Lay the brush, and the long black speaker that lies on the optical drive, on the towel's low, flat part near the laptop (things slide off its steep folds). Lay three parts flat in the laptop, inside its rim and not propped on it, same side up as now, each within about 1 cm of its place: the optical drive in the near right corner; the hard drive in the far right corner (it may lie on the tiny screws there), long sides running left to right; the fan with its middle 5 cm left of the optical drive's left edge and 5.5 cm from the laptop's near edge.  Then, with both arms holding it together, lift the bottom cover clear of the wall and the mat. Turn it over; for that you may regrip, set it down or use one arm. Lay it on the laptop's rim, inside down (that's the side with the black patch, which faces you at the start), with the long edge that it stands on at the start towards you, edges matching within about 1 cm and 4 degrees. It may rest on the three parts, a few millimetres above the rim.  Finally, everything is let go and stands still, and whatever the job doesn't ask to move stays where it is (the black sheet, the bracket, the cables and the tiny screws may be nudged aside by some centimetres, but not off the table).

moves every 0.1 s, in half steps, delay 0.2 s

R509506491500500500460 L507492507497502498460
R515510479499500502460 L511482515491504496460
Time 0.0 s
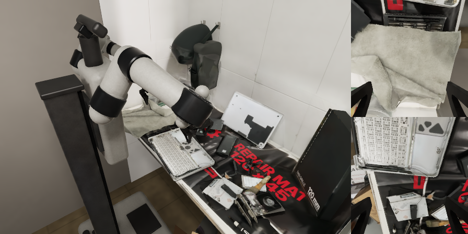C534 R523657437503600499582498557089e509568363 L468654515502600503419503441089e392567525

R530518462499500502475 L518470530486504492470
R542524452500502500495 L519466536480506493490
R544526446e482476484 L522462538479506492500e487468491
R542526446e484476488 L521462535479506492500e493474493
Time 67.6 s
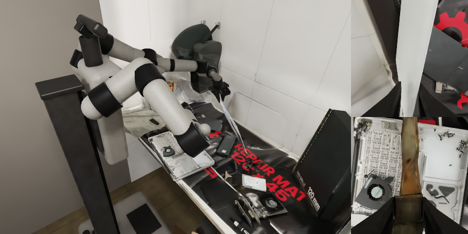C534 R500676468476589538581497558033e511599369 L565657519527596494407524473020e466586497

R455500551e507528552
R452502549e503526554
R454496553503500500490
R458494558
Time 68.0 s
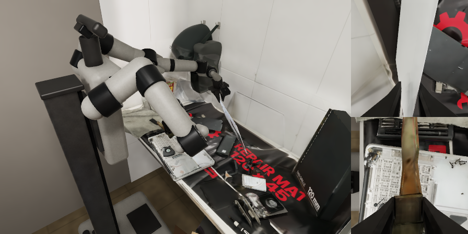C534 R488678476472588538581500559033e511607378 L565657519527596494407524473020e466586497

R456498554
R451500551
R451500551
R450500552
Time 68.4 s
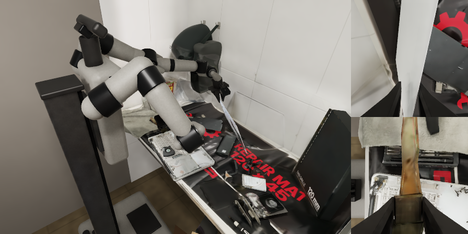C534 R478677486472588538581500559033e510614389 L565657519527596494407524473020e466586497

R450500552
R450500552
R451498551
R451498554
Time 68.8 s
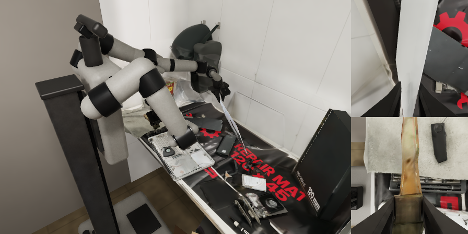C534 R467678496472588538581500559033e505621400 L565657519527596494407524473020e466586497

R452502552
R452506549
R459516539
R467522535
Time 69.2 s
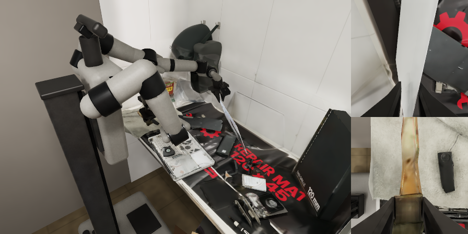C534 R457679505472588538581500559033e499627411 L565657519527596494407524473020e466586497

R484516523
R494518515
R501524513
R501530508
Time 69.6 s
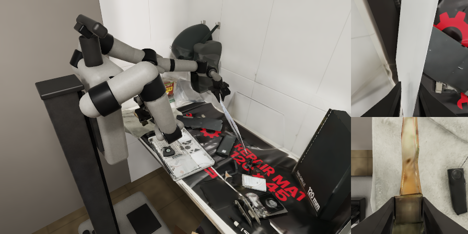C534 R451683510472588538581501559033e494630417 L565657519527596494407524473020e466586497

R501516506
R501508508
R504510508
R504514505
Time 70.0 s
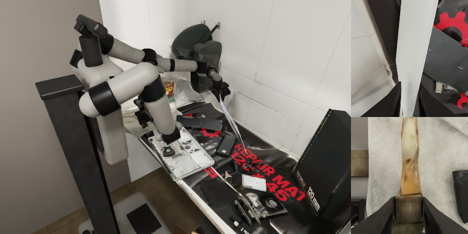C534 R450688510472588538581501559033e492631417 L565657519527596494407524473020e466586497

R504512505
R504512505
R504510505
R504510505
